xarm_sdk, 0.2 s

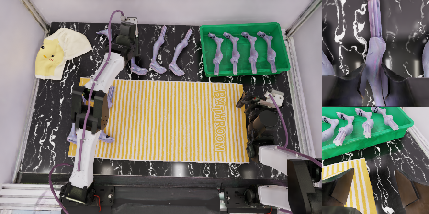R 377 -336 87, 94 -27 -21, -28 -96 -3, 86. L 621 170 18, 69 -3 -72, -4 -100 1, 27. Camera 63 40 911, 31 0 -95, 1 -100 1
right.set_servo_cartesian([376.8, -335.8, 86.9, -172.8, -78.1, -23.2])
right.set_gripper_position(850)
left.set_servo_cartesian([621.1, 170.3, 18.4, 179.4, -43.6, -1.9])
left.set_gripper_position(262)

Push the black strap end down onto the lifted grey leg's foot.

right.set_servo_cartesian([373.0, -309.4, 88.2, -175.5, -79.2, -14.8])
left.set_servo_cartesian([620.5, 169.4, 39.1, 178.7, -43.6, -1.4])
left.set_gripper_position(0)
